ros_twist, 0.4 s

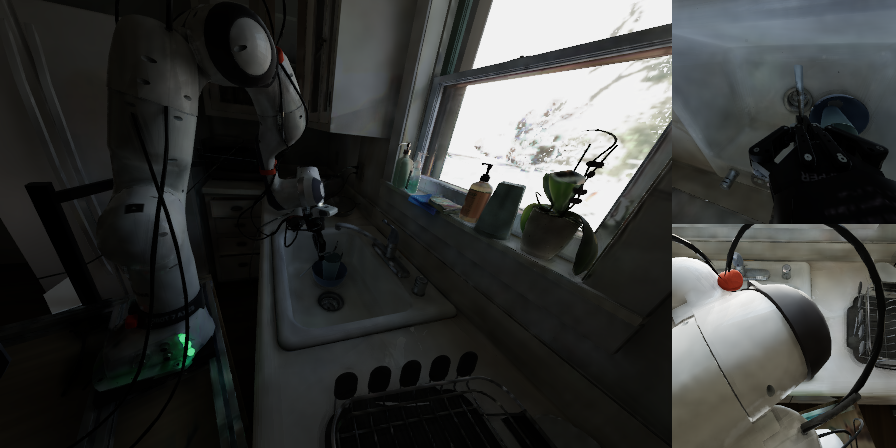R 461 97 20, 9 -29 -95, 29 92 -25, 9. Camera 61 -490 498, 56 72 -42, 82 -57 11

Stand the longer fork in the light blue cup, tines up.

twist: {linear: {x: 0.160, y: 0.099, z: 0.094}, angular: {x: -0.14, y: -0.69, z: -0.10}}
gripper: {position: 0.000}
